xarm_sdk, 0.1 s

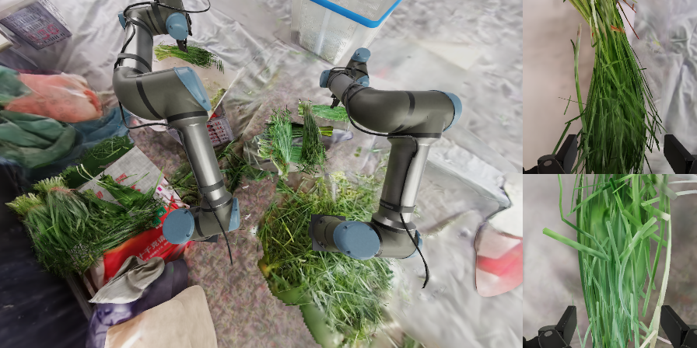R 826 -401 120, 0 0 -100, -99 11 0, 87. L 929 481 387, 37 25 -90, 92 -21 32, 87. Camera 51 9 946, 28 4 -96, 7 -100 -2
right.set_servo_cartesian([825.6, -401.2, 120.2, 179.9, 0.0, -96.6])
right.set_gripper_position(843)
left.set_servo_cartesian([929.2, 480.9, 386.9, 160.3, -17.8, 83.5])
left.set_gripper_position(846)

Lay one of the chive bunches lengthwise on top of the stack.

right.set_servo_cartesian([827.4, -405.2, 104.3, 179.9, 0.0, -95.9])
right.set_gripper_position(846)
left.set_servo_cartesian([929.2, 480.7, 386.6, 160.3, -17.8, 83.5])
left.set_gripper_position(847)
